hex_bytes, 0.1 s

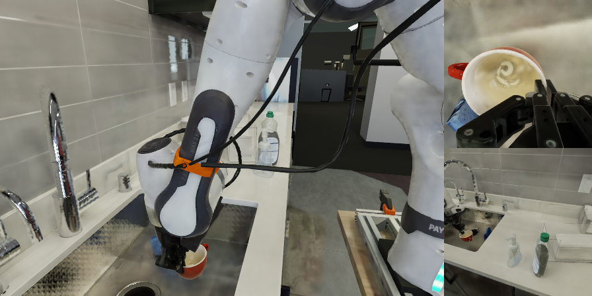R -104 494 569, 8 98 16, -41 18 -90, 6. Camera 427, 0 30 95, 100 0 0

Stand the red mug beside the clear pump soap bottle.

800800800800800800FFF
